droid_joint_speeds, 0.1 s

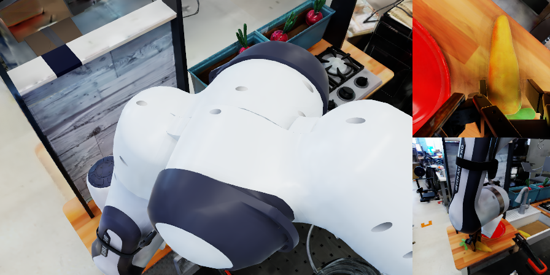R joints 28 58 -4 -109 7 166 -21, 507 217 125, -2 -2 -100, -65 76 0, 51. Camera 154 282 1038, 45 -34 -83, -61 -80 0

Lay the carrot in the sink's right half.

[0.00, -0.01, 0.00, -0.02, 0.00, 0.03, 0.00, 0.89]
